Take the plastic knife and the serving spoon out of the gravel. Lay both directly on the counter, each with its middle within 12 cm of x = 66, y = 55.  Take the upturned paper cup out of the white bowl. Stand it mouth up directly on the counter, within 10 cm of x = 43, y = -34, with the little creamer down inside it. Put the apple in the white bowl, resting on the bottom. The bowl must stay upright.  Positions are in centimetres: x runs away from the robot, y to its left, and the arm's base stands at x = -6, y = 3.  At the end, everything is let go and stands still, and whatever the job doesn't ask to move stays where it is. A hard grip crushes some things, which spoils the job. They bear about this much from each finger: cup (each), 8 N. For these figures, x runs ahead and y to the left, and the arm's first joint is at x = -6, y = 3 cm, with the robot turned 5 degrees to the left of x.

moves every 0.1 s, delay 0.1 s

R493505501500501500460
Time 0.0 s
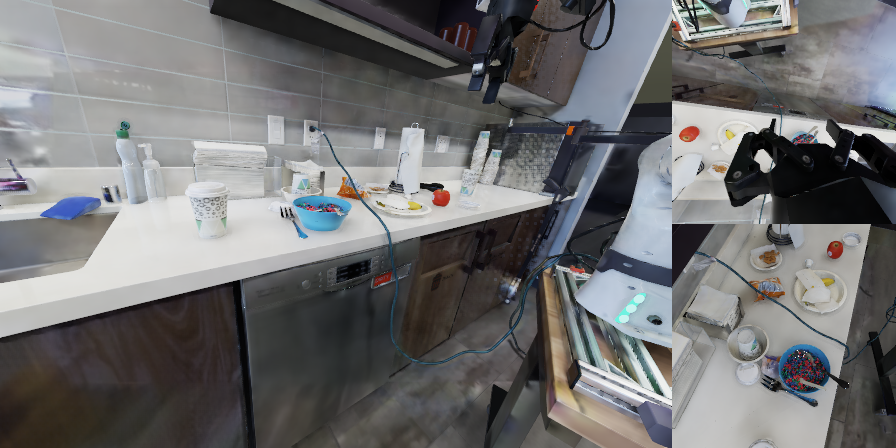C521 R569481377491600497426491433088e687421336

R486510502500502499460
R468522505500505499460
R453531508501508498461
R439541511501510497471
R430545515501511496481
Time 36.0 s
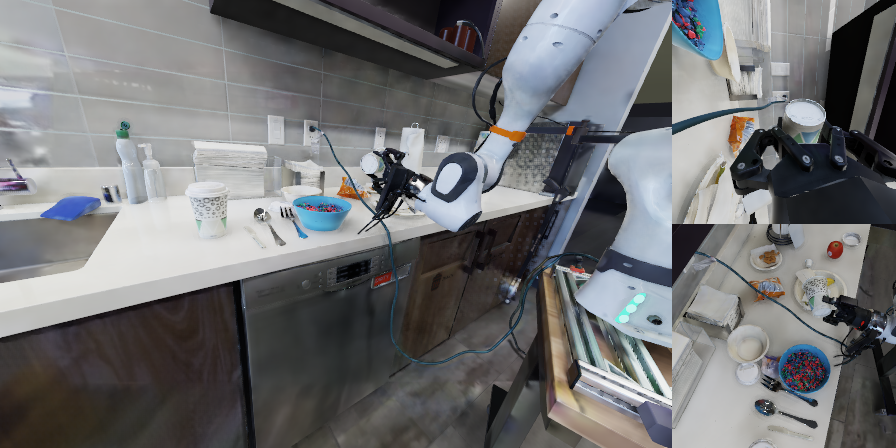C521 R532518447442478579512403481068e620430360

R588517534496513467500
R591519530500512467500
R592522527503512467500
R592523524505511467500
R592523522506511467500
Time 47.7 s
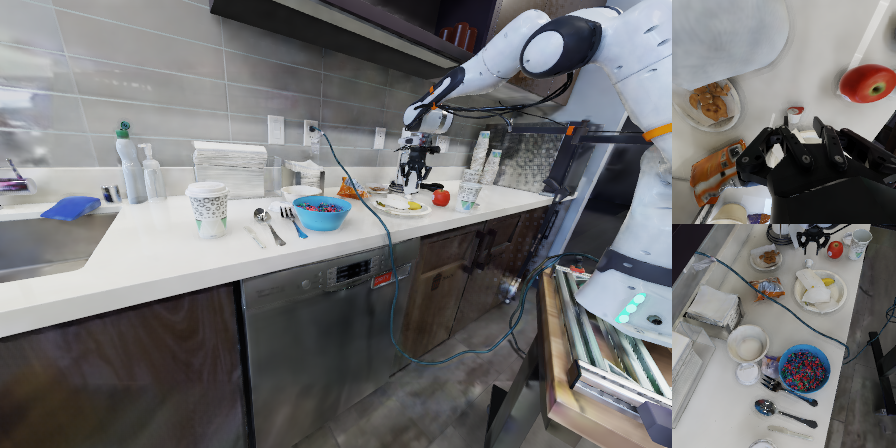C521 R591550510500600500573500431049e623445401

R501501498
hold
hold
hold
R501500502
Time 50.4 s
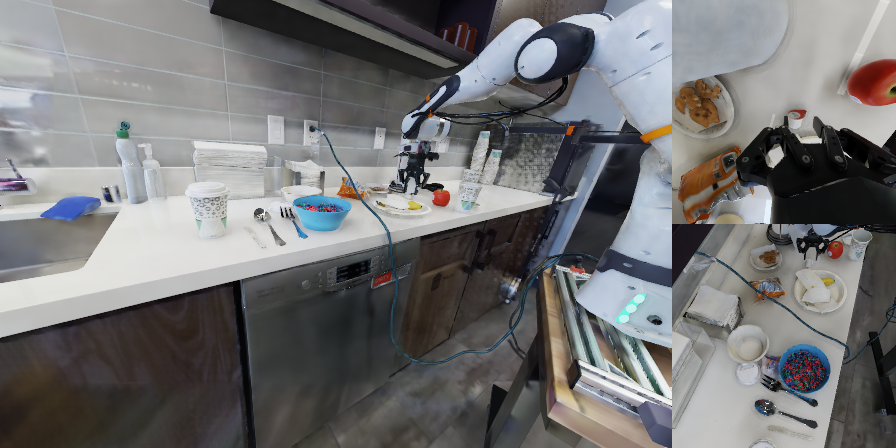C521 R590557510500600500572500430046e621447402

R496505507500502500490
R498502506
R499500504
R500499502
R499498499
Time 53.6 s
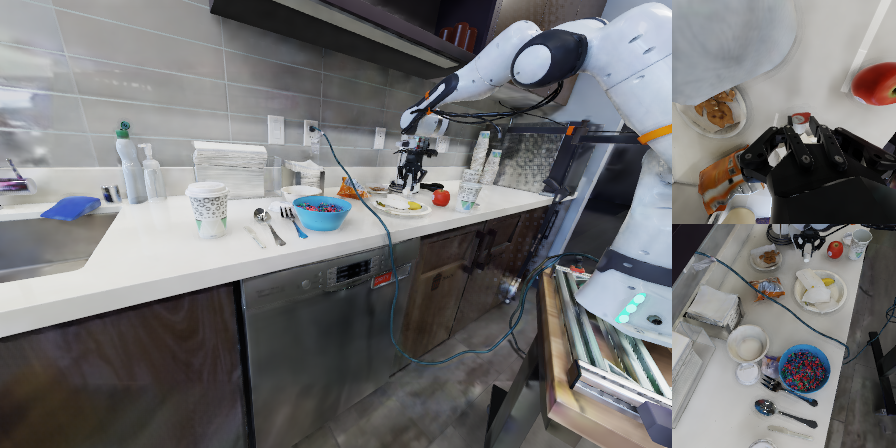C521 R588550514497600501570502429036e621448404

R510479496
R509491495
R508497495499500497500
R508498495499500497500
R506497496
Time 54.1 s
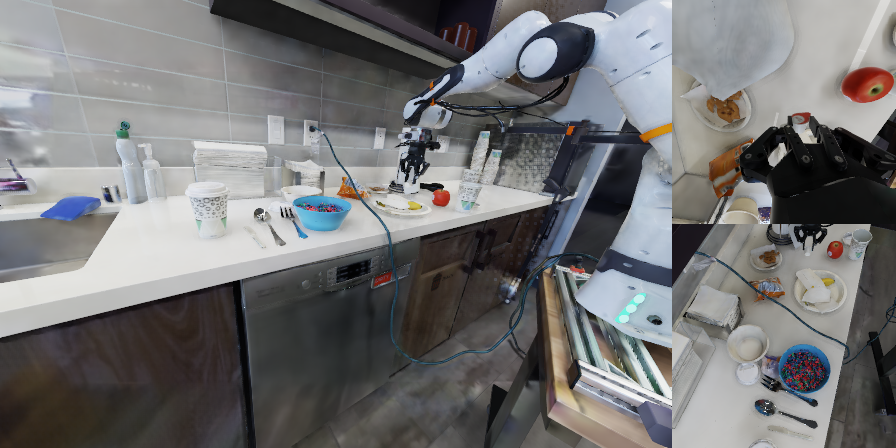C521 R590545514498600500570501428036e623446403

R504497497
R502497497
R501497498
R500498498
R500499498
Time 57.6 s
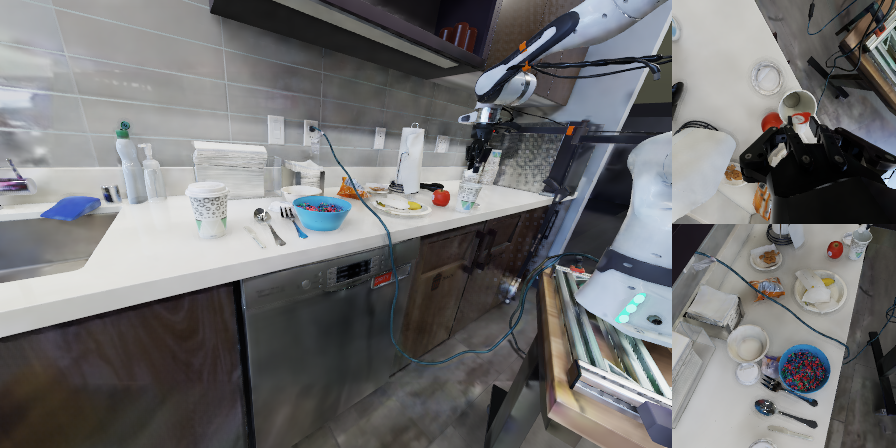C521 R641525485502600497499497400036e662418376

R504496503504501502500
R503495507503501501500
R503494508503501500500e500500498
R503494509503502500500
R503494509503502500500
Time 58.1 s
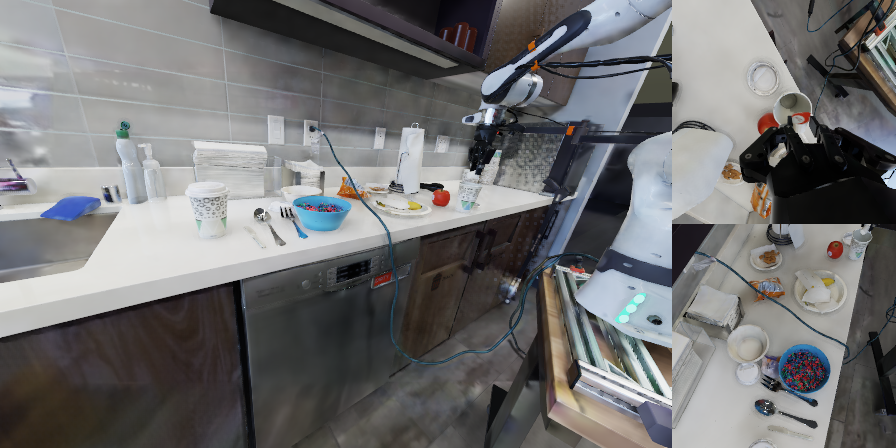C521 R641525483500600498499498400036e667418374

R502495508
R501496506
R500497504
R499498503
R499498502
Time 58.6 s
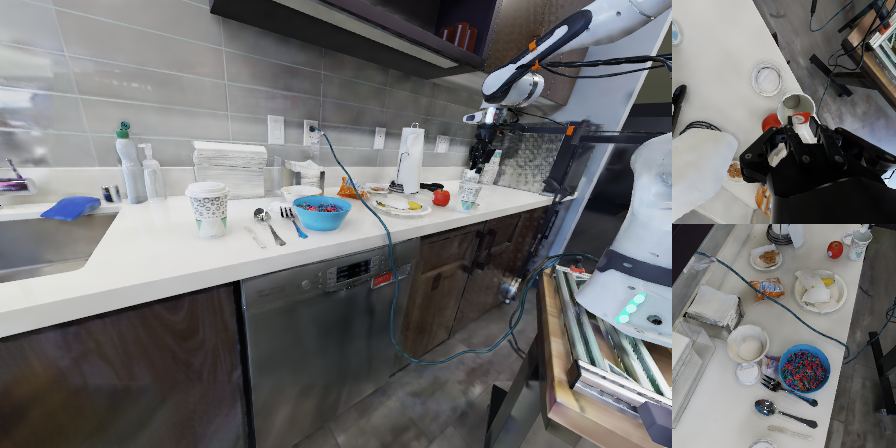C521 R642525484500600500498500400036e667418374

hold
hold
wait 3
R502509500
R503517500
R503528500
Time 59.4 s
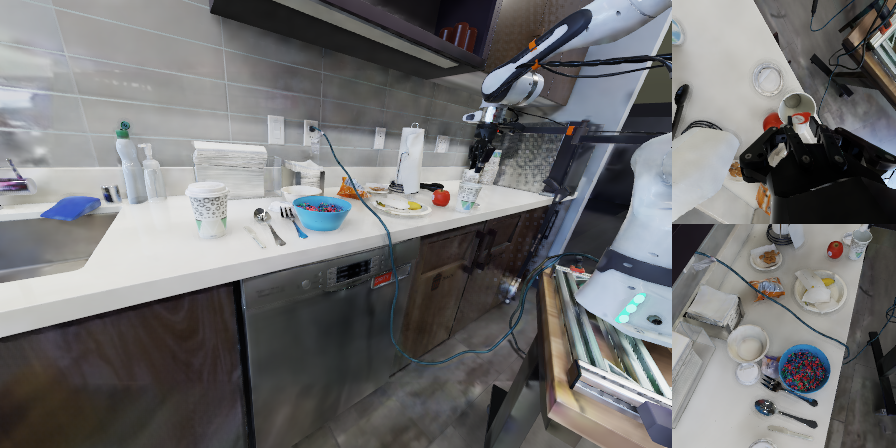C521 R642525485500600501498501400036e665418375

R501538500
R501545500
R502548500
R503544501
R503538502
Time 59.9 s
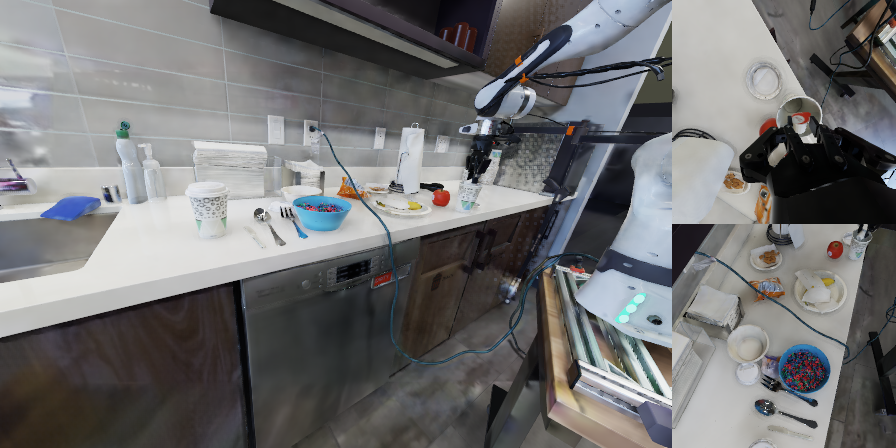C521 R642536484501600500496500400036e659419378

R503530502
R502523502501497501500
R502515501501497502500
R501509501501497502500
R500505500501498502500
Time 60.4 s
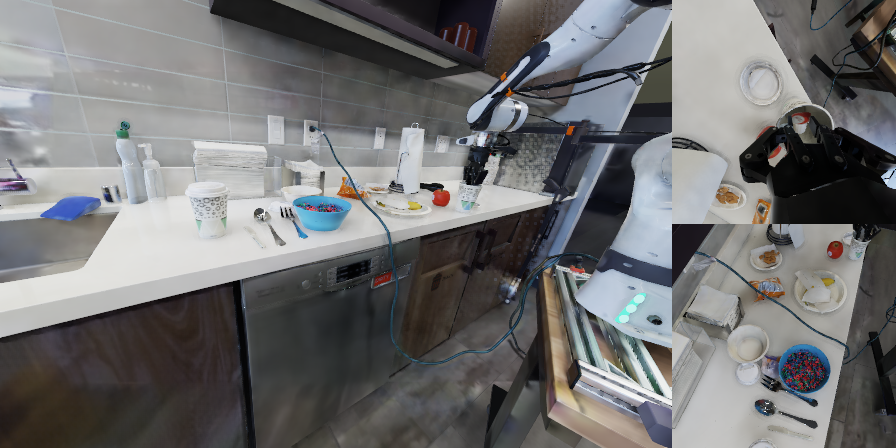C521 R643545485502600499496499400036e652421382

R499503500501498502500
R499503500501498503500
R499503500501498503500
R500503500501498502500
R500502499
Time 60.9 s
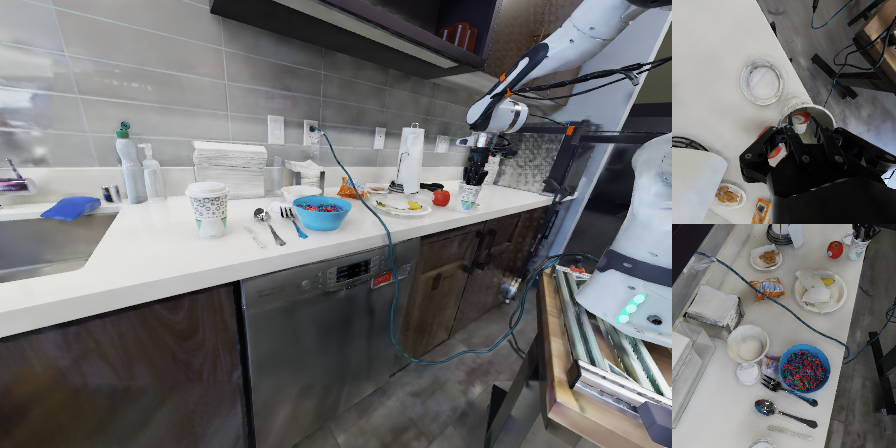C521 R643546485501600500498500400036e651421382

hold
hold
hold
hold
hold
R499499499500500500506
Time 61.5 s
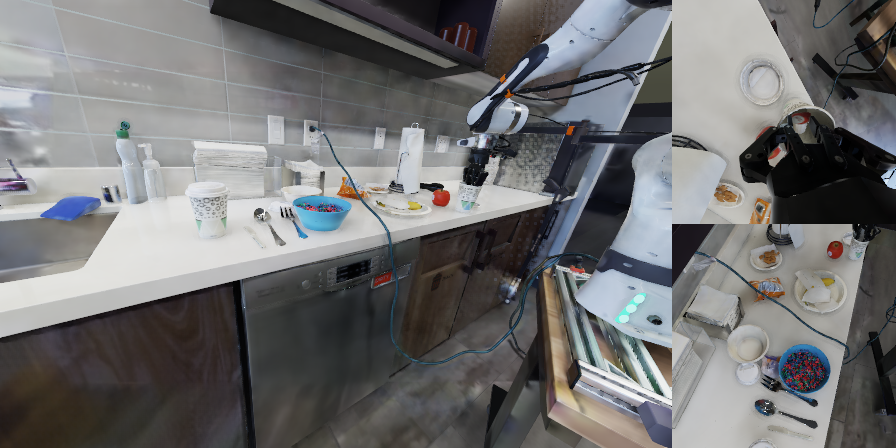C521 R643547485501600500498500400036e651421382

R499499499500500500506
hold
hold
R500492499
R500484499
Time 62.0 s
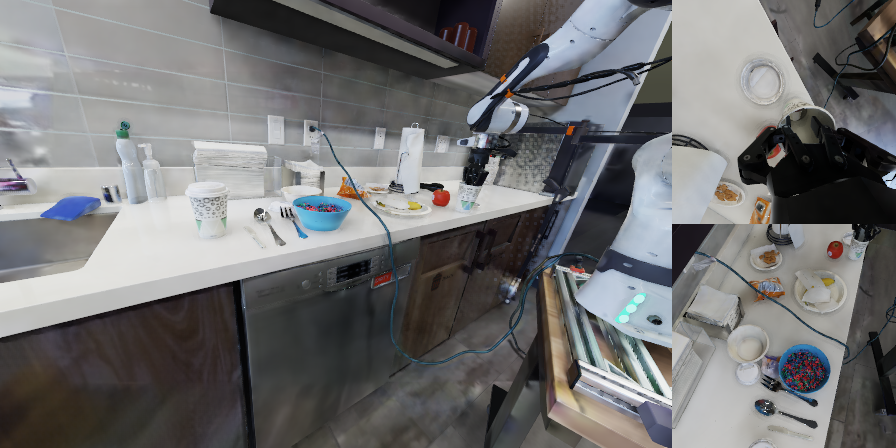C521 R643546485500600501499501400042e653421381

R500471498
R501460498
R501450498499504500500
R500443498498508500500
R493441505498518501500
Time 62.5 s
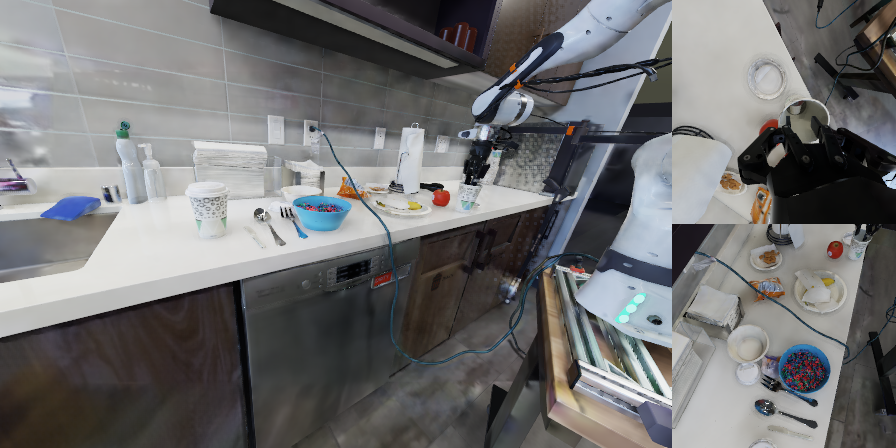C521 R641535486499600502499502400042e658419378

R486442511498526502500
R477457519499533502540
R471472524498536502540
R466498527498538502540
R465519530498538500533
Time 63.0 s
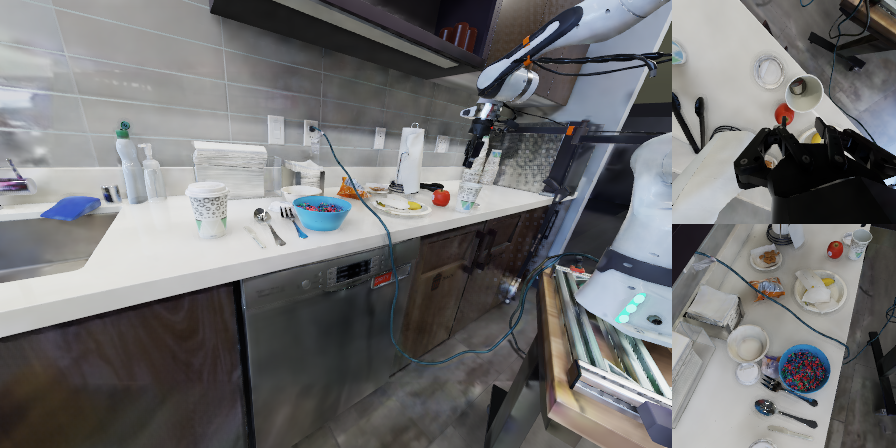C521 R632520491490599505463501407065e660419377

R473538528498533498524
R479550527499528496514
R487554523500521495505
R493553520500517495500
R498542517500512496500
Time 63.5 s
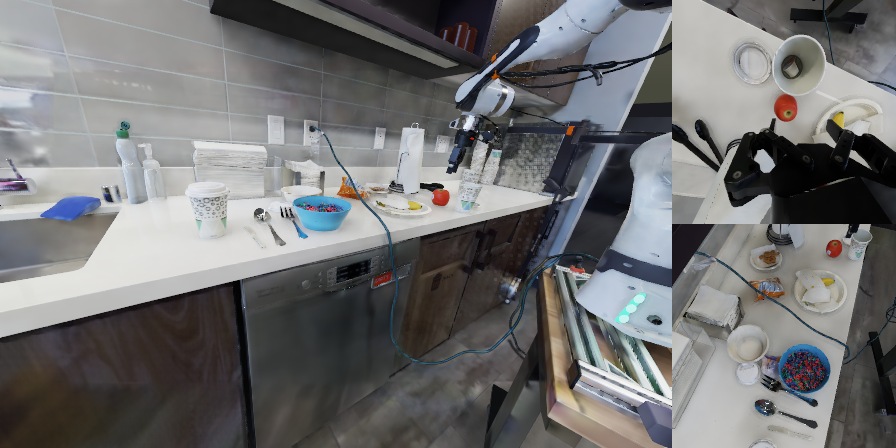C521 R623535497490599506437498423089e646423383

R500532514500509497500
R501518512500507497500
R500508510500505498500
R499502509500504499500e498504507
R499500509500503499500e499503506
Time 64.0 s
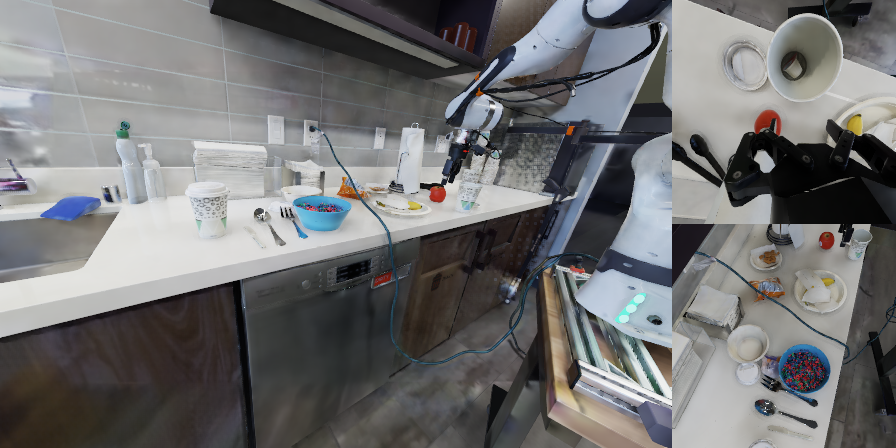C521 R623543498493600506432499426089e639427387

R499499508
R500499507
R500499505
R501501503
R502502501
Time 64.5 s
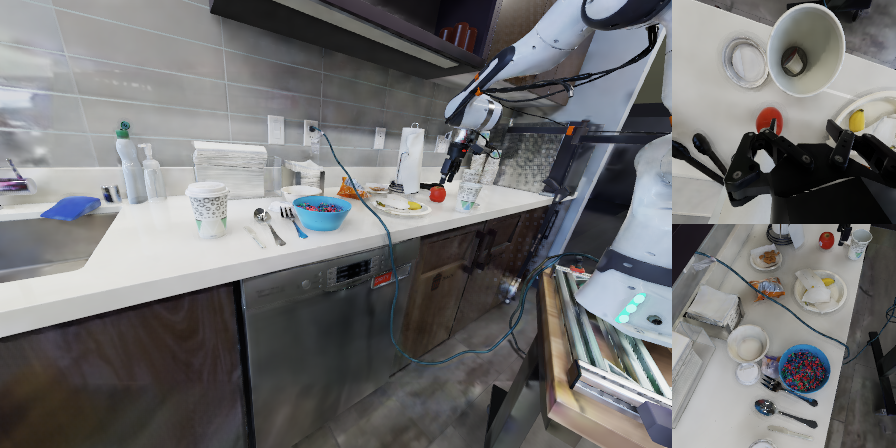C521 R623543500492599507430499428089e640427388

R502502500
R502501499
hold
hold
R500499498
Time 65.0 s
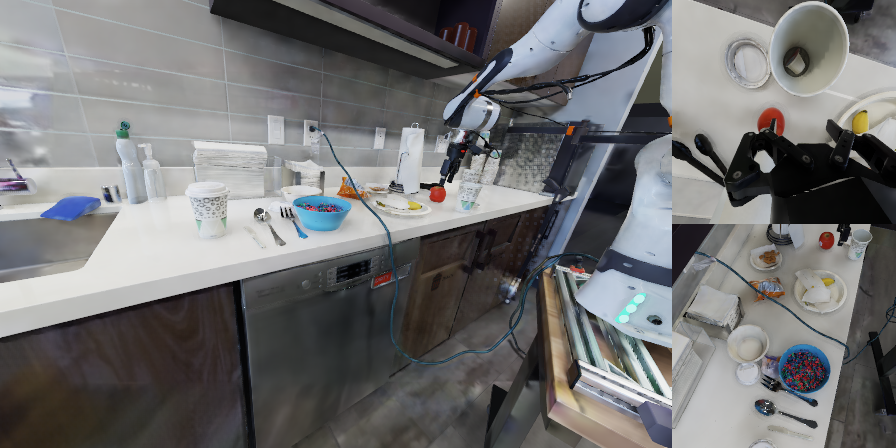C521 R623543501494600507430501428089e639428389

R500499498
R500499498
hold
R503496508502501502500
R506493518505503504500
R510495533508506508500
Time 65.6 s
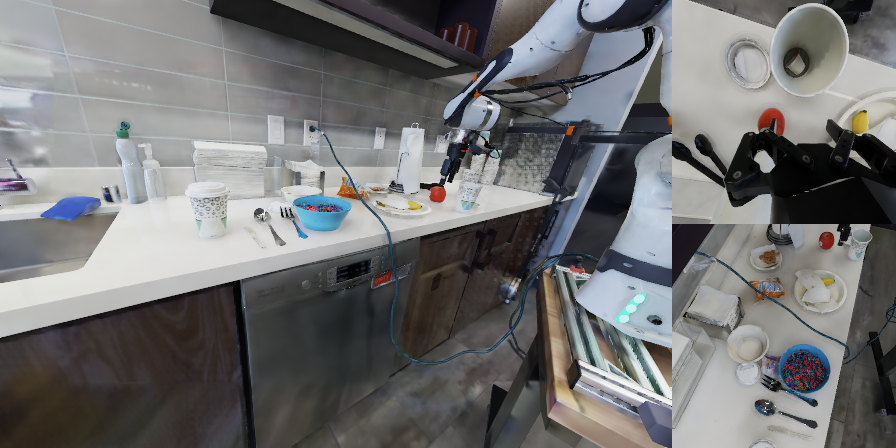C521 R624543502494600507430501429089e639428390

R513499546511508511500
R512505545512507510500
R511510540511505507500
R505511527508502504500
R500508517506500502500
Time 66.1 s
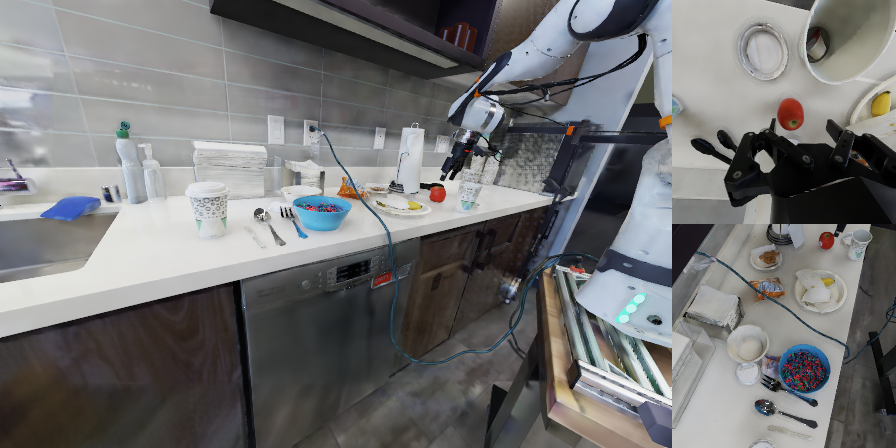C521 R629542513484597516423498436089e640430394

R498505512505499501500
R498502510504499501500
R499501509504499501500
R500501508504499501500
R500502506503499500500
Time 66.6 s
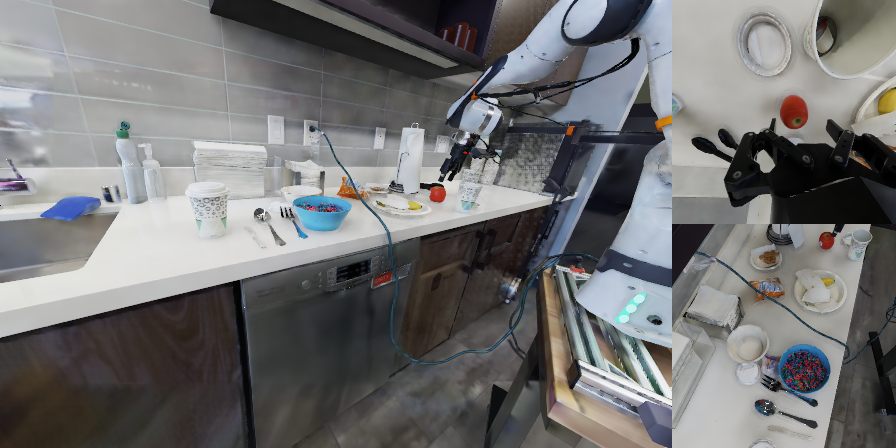C521 R628543515483597518423499436089e639431395

R500503504
R500502501
hold
hold
hold
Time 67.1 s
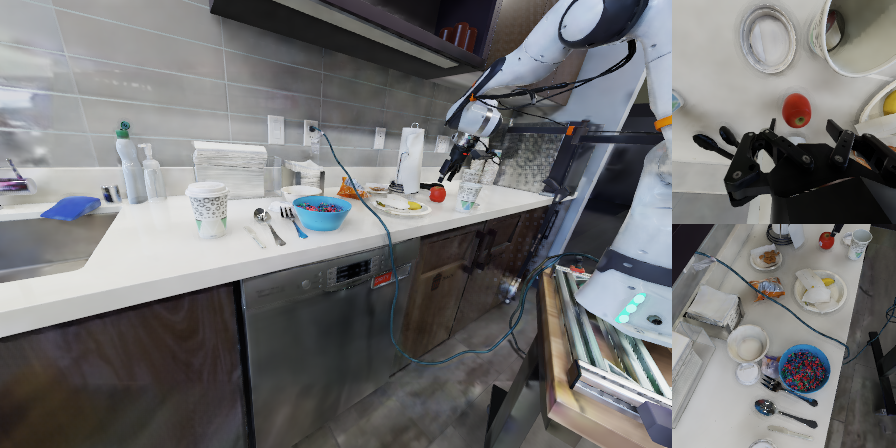C521 R628544516484597520424500435089e638432396

hold
R498506501
R497512503
R496521505
R496527507
R496531509
R496532510
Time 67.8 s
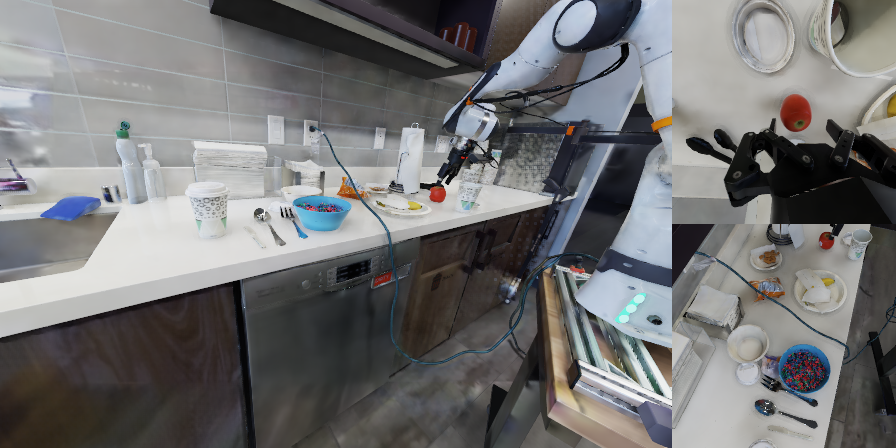C521 R627550517483596520424499436089e636434398

R497529510
R497525510
R498516508
R499508506
R500502505
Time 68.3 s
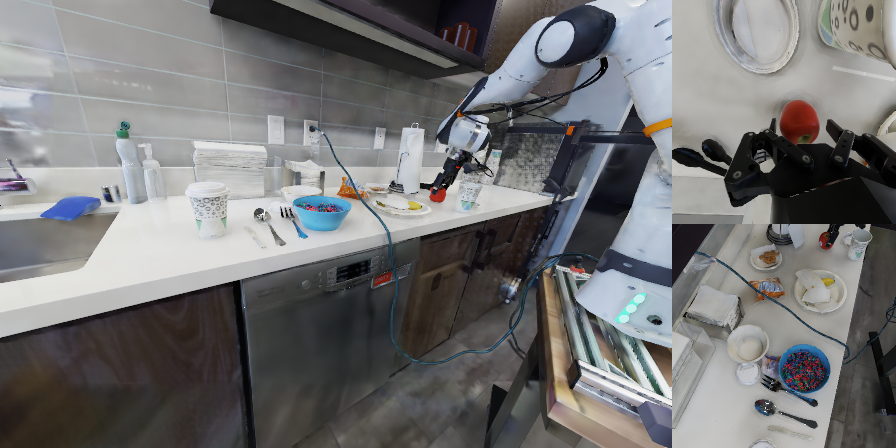C521 R626558519484597519424500436089e633439403

R500499504
R500498503
R499499502
R499500501500500500462
R499500500500500500462
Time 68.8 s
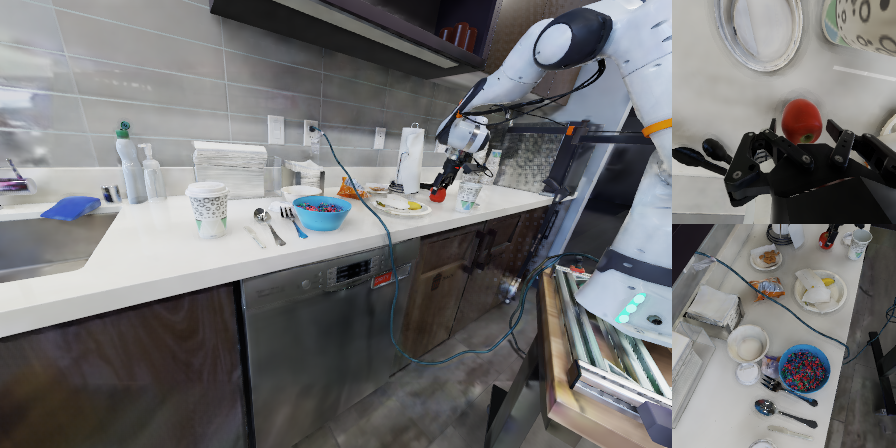C521 R626558520484597520424500436085e633439403

R498492500500500500466
R497484499500500500476
R491472496500500500485
R486461493499501500487
R475452487499501500487
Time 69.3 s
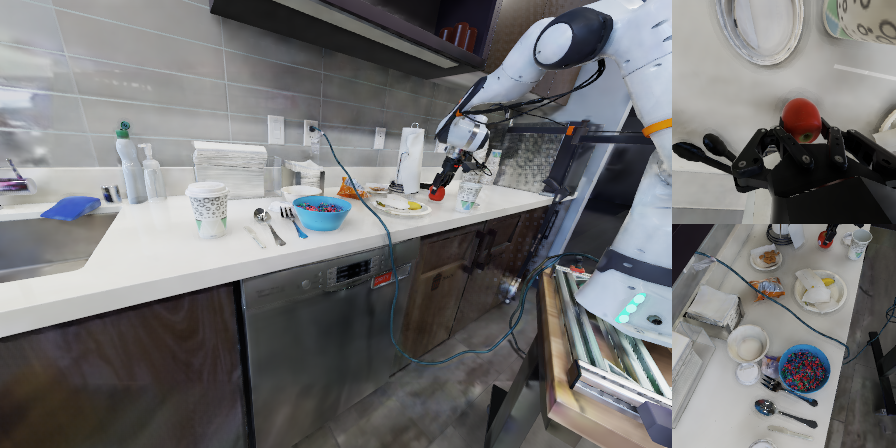C521 R624555521483596522424502435063e633438401

R466446482498501500487
R452448476497501501490
R443452471496502501490
R436459469496502500490
R433466468496503500490
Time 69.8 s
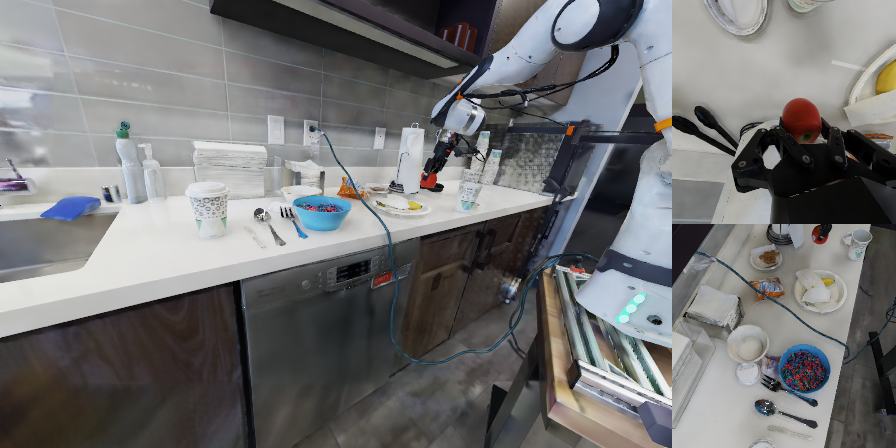C521 R605539517482596522425501434063e632433394

R433472469496503499490e498491480
R434476470496503499490e496494484
R435477470497503499490
R435477469497503499490
R434475468497503499490
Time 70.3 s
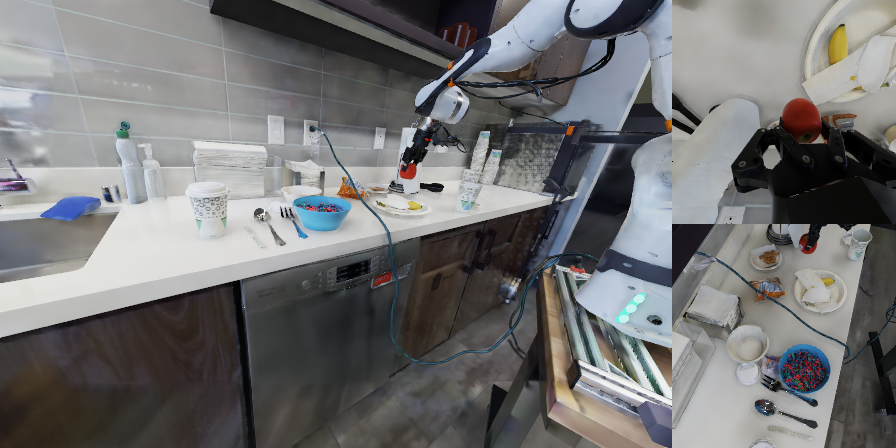C521 R579532509481596522425500434063e629432388

R434474467497503498490
R436473467498503498490
R437473467498503498490
R439473466499503498490
R441473466499503497490
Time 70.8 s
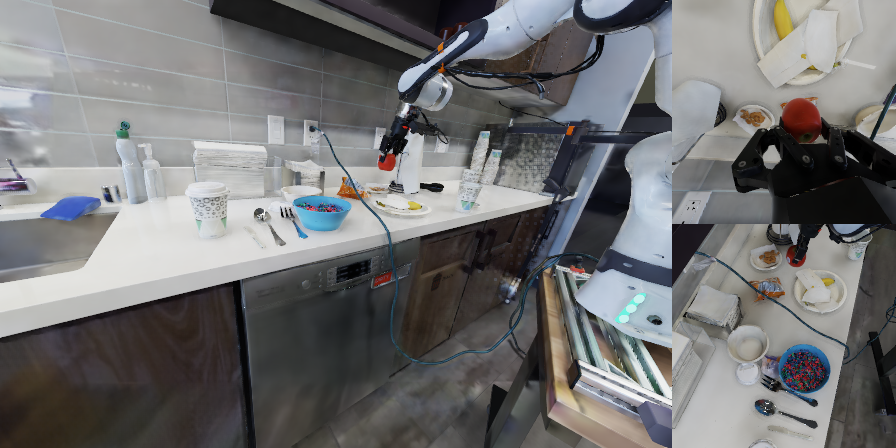C521 R549522495478595521425497434063e625432383

R442472465500503497490
R443470464500503497490
R443471463501504498490e487505491
R443472463501504498490e486507492
R442477463502505498490
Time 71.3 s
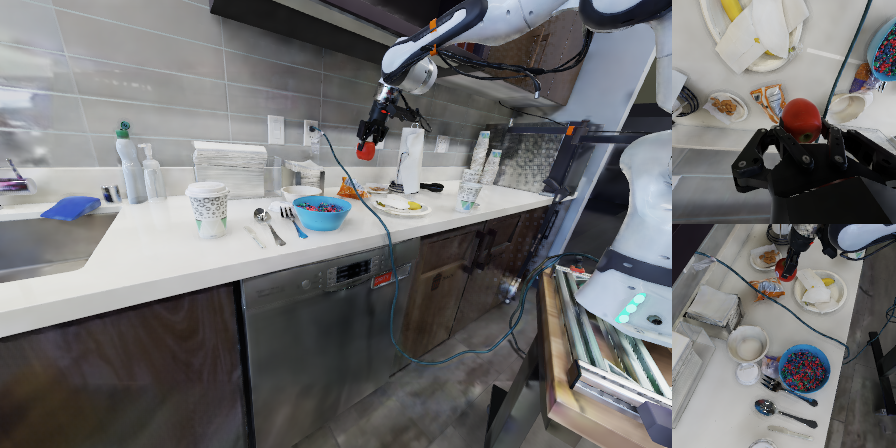C521 R525511481475595521426496433063e619434378

R441481464502505498490
R439494468503506498490
R436506471503507498490
R438524479505509498490
R439538486506511498490
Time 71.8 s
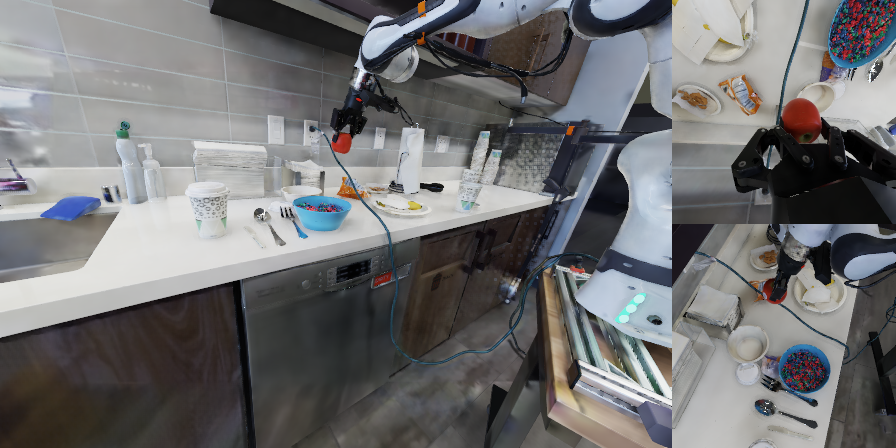C521 R501509467473593523424494436063e611441376

R442549495508512499490
R441553502510514501490
R444556510512515502490
R446557514513516503490
R456554515513513502490
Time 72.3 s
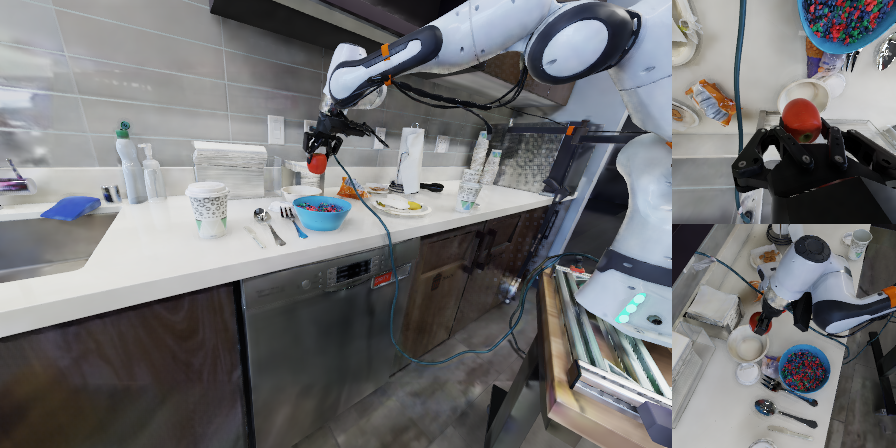C521 R482531464476592532415496447063e597458376

R465550515512511502490
R475540514511508501490
R482530512509506501490
R487522510508504501490
R490518508507503501490
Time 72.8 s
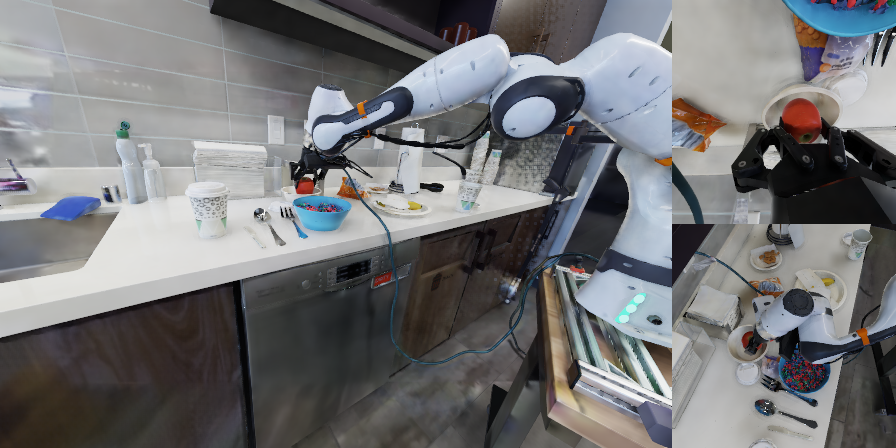C521 R474552466478589540411499454063e590476378

R492513507506503501490
R493510506505503501490
R494503505505502501490
R495499503504502500490
R496499502504502500490
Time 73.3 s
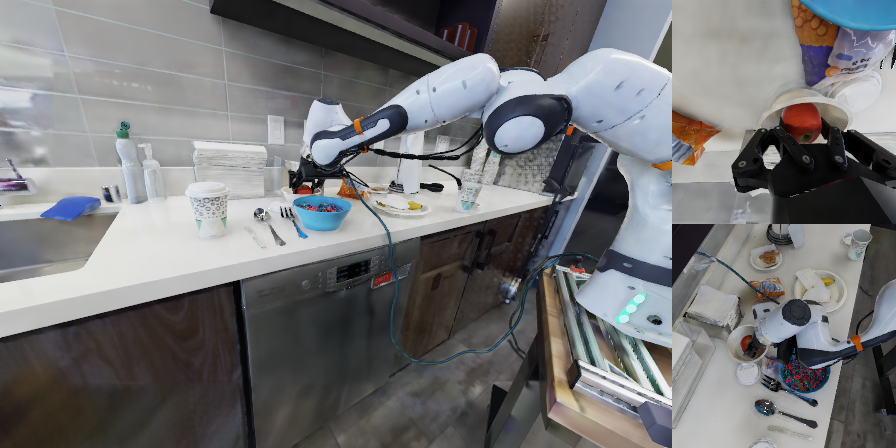C521 R473557467477588542411498455063e589481379

R497499502504502500490
R497499502504502500490
R497499502504502499490
R498499501504502499490
R498499501503501499490
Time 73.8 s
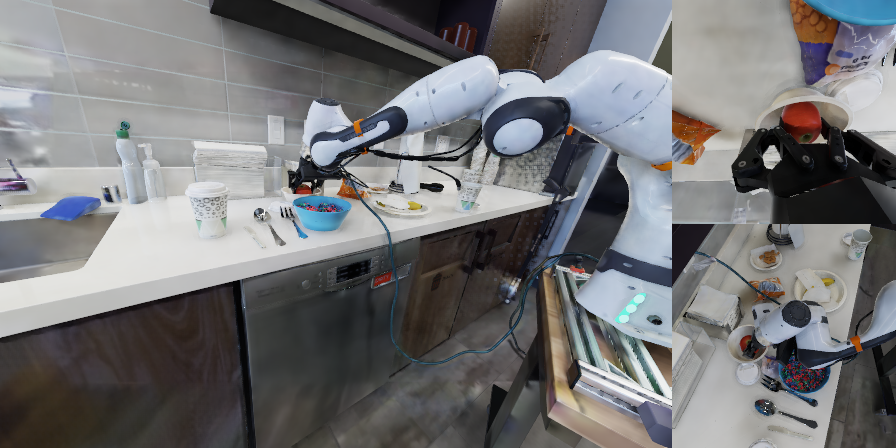C521 R472557468477587544410499455063e589483380

hold
hold
hold
R502500499
R502500499
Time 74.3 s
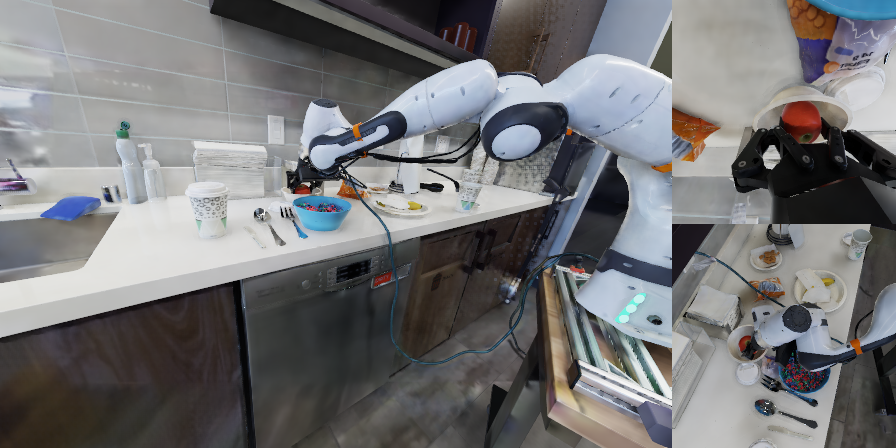C521 R471557468478586546410500456063e588484379

R502500499
R502500499
R502500499
R502500499
R502500499
R502500499
R502500499
R502500499
R502500499
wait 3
R502499499499500500519
R501499499499500500519
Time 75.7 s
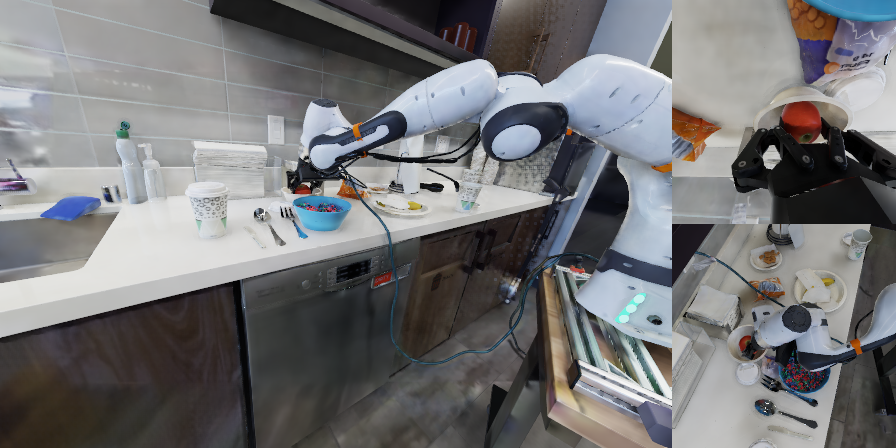C521 R471557468478586546410500456063e588484379

R501499499499500500519
R500498500500500501509
R501489497
R502480493
R504467488
